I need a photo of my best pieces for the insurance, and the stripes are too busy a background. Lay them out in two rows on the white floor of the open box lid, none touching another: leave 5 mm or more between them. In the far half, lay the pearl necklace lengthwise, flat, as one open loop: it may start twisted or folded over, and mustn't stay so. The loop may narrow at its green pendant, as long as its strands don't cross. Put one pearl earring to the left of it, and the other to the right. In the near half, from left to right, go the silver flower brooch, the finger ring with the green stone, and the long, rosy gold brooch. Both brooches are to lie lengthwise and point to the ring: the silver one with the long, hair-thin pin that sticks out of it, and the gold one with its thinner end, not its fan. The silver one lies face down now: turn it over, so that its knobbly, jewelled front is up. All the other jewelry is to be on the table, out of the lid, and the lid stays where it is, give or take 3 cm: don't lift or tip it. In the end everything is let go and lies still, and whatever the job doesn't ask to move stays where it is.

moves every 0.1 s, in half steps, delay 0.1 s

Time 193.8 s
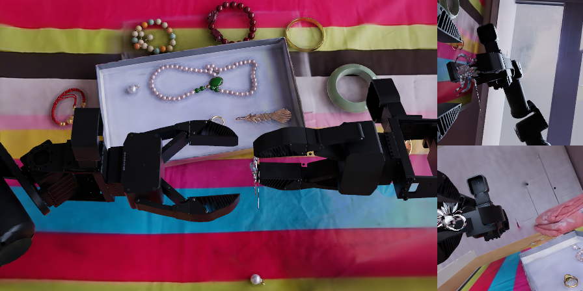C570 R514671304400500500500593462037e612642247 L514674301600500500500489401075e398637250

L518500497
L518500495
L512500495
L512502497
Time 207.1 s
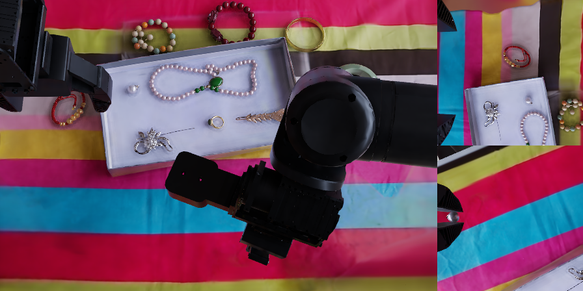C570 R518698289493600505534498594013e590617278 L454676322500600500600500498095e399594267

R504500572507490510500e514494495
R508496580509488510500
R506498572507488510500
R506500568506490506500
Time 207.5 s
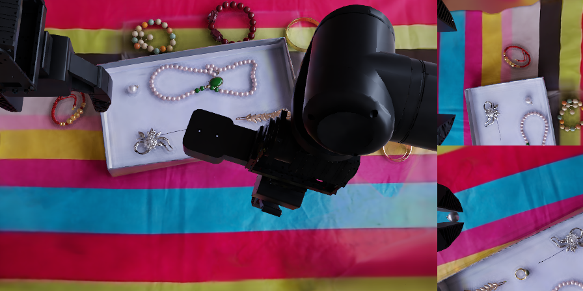C570 R519698304485599508527497596013e593615278 L454676322500600500600500498095e399594267

R506498570506488504500e505442512
R512500573506488500500e499438514
R519502551506494496500
R512504547504494494500
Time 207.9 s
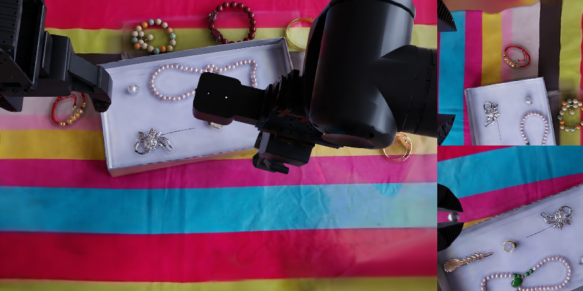C570 R520698316483598510520493598013e593608279 L454676322500600500600500498095e399594267

R507502562502490494500
R512500579506490492500
R514502579505492490500
R514502575503492486500
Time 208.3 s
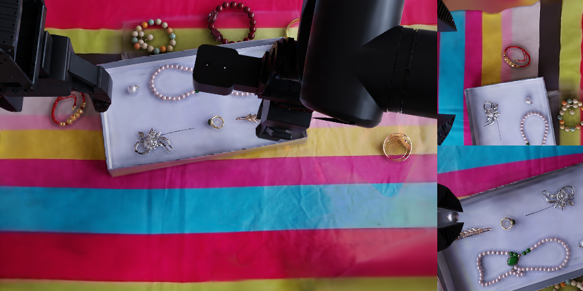C570 R521698329486599510512492599013e587603282 L454676322500600500600500498095e399594267

R514500577503490486500
R514502579503490486500
R518504581503492486500
R516504577503492486500
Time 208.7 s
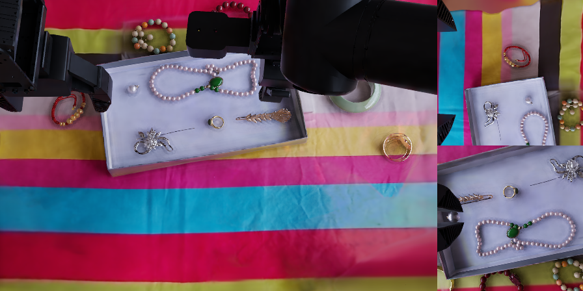C570 R522698344494599510504490599013e577601285 L454676322500600500600500498095e399594267

R515530561503494488500
R510556544503496490500
R509556520500498494500e474552497
R506538506e492542496
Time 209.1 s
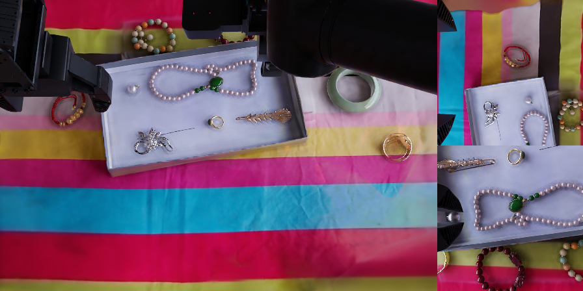C570 R524705353500599512499488599013e568605286 L454676322500600500600500498095e399594267

R502528500
R502524498
R502518500
R500510502502500498516
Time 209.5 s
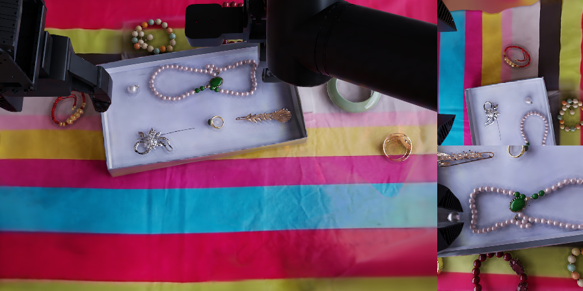C570 R524709353499599512500488599013e567610285 L454676322500600500600500498095e399594267

R502506502500500498516
R500504500500498498513
R504504500500500500505
R502504500
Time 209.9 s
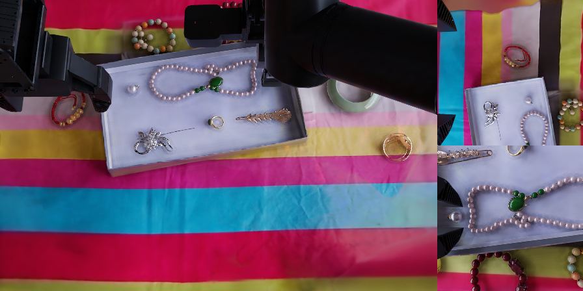C570 R524710353500599512500488599027e567610285 L454676322500600500600500498095e399594267

R502504500
hold
R500484500
R500468500
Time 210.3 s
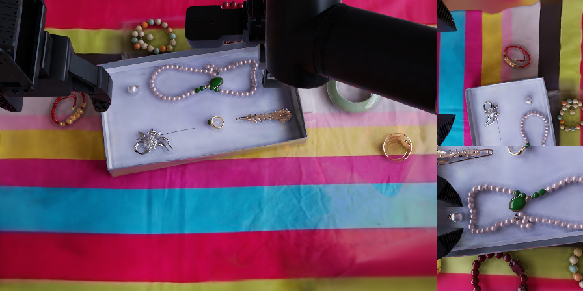C570 R524710353500599512500488599027e567609285 L454676322500600500600500498095e399594267

R500438502
R498420502
R496444502e518480501
R498478502e510502499
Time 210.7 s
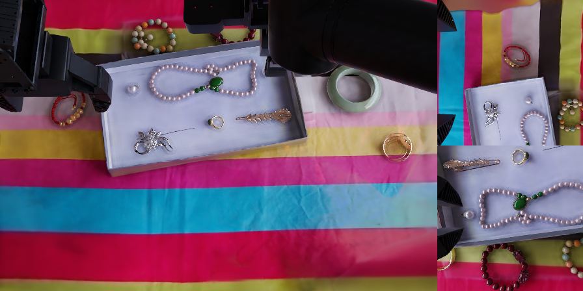C570 R524697354500599513500487599027e570604286 L454676322500600500600500498095e399594267

R498502494
R500502498
hold
hold
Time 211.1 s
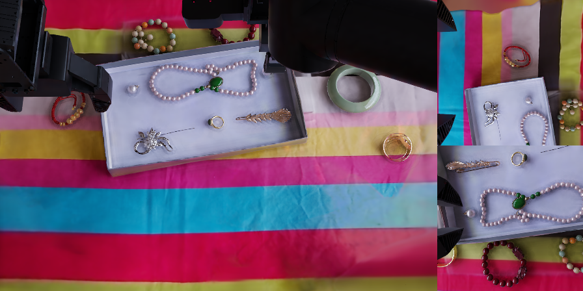C570 R524698353500599512500488599027e572604285 L454676322500600500600500498095e399594267

R523486487500500500518
R547474472500500500518
R556462467502500500513
R533474474500498500505
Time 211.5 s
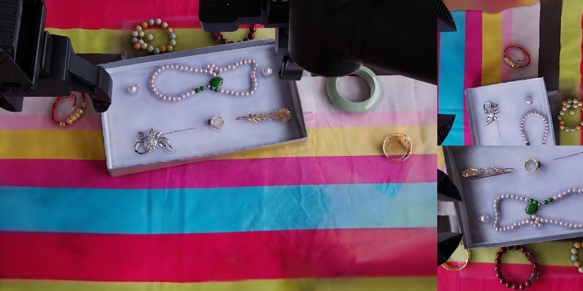C570 R532694349500599512500488599044e580601284 L454676322500600500600500498095e399594267

R533474474500498500518
R544472468498500500518
R558466465500502500514
R537478474500500500505
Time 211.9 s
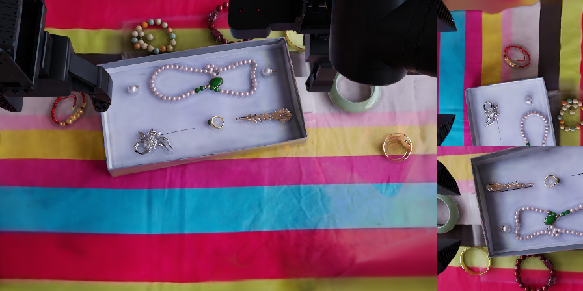C570 R541688343500599512500488599060e591596281 L454676322500600500600500498095e399594267

R537478474500498500518
R544472468500498500517
R554466465500500500514
R537476474498500500506
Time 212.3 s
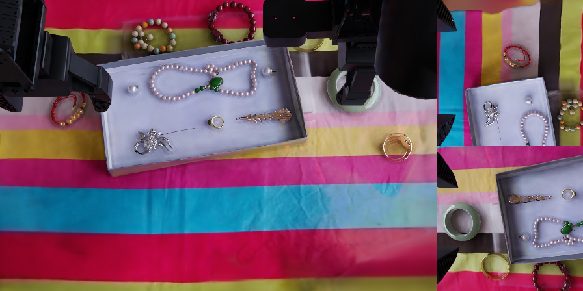C570 R550683338500599513499487599077e601592276 L454676322500600500600500498095e399594267

R531482478500500500518e533496478
R529482480500500500517e533498478
R527484481500500500514
R519484487500500500506
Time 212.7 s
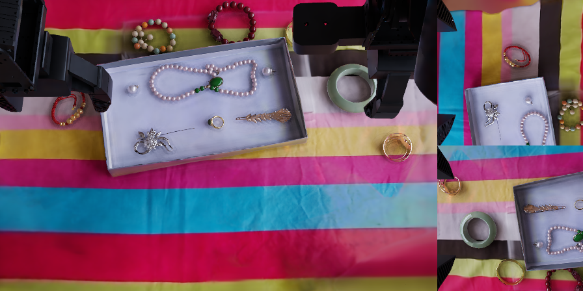C570 R556680334500599512499488599093e608590271 L454676322500600500600500498095e399594267

R517488489
R516490491
R514492493
R512492493
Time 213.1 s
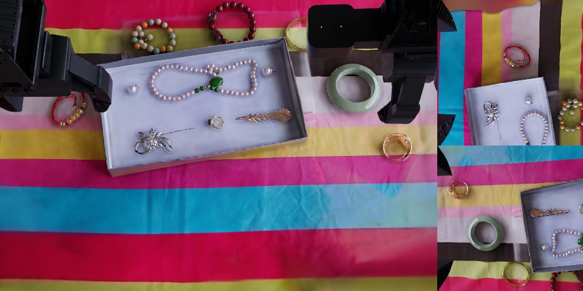C570 R559678332500599512500488599095e611589269 L454676322500600500600500498095e399594267

R510494493
R510494493
R512494495
R508496498
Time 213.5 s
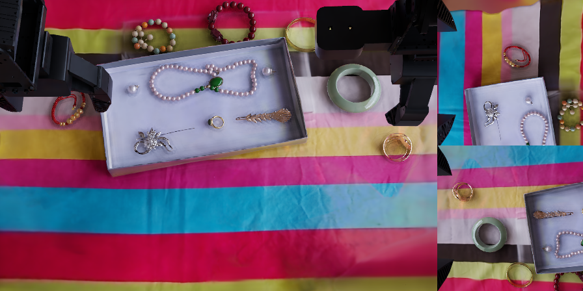C570 R560677331500599512500488599095e612588268 L454676322500600500600500498095e399594267

hold
hold
hold
hold
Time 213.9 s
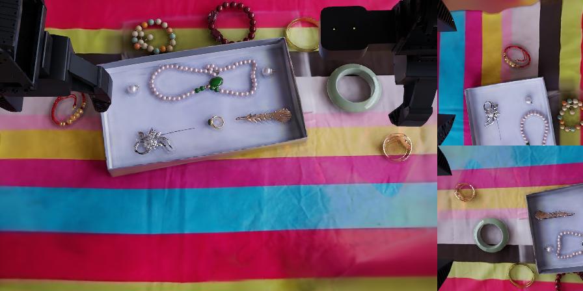C570 R561677331500599512500488599095e613588267 L454676322500600500600500498095e399594267

hold
hold
hold
hold
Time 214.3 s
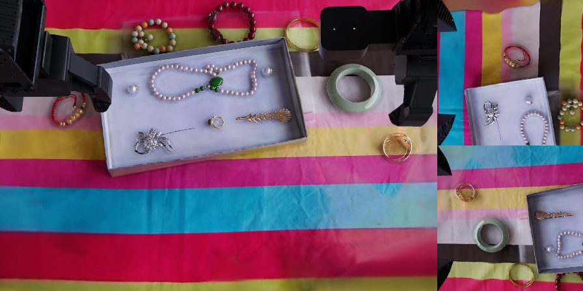C570 R561677331500599512500488599095e613588267 L454676322500600500600500498095e399594267

hold
hold
hold
hold
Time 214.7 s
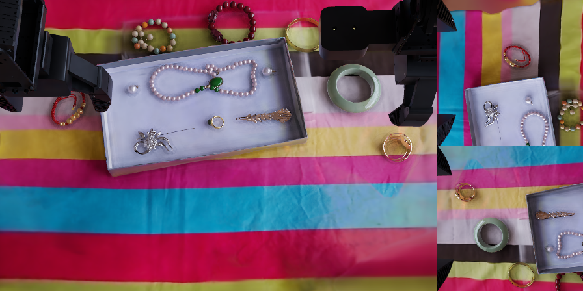C570 R561677331500599512500488599095e613588267 L454676322500600500600500498095e399594267

hold
hold
hold
hold
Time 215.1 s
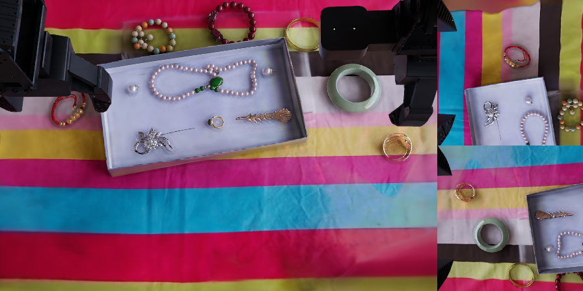C570 R561677331500599512500488599095e613588267 L454676322500600500600500498095e399594267

done
